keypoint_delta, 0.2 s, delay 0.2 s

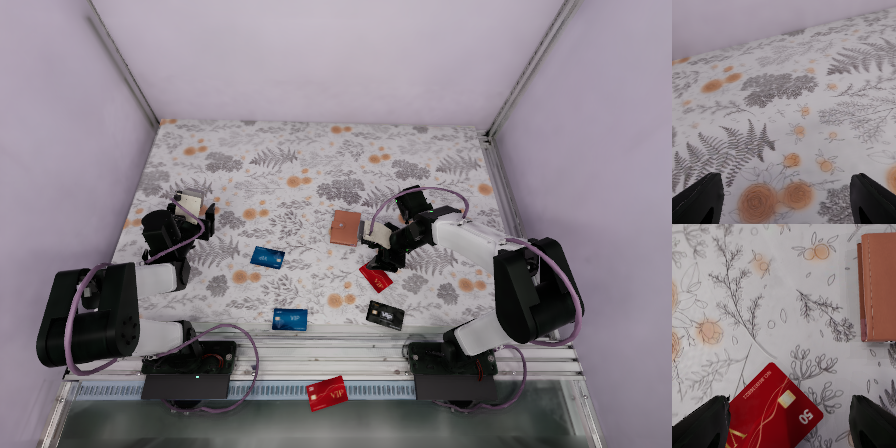R 126 786 352, -54 84 2, 15 7 99, 59. L -321 737 466, 5 33 94, 98 18 -12, 62. Camera 850, 4 87 49, 100 -4 0

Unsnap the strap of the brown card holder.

R494519576461459492437453485 L530493509543513464582517500
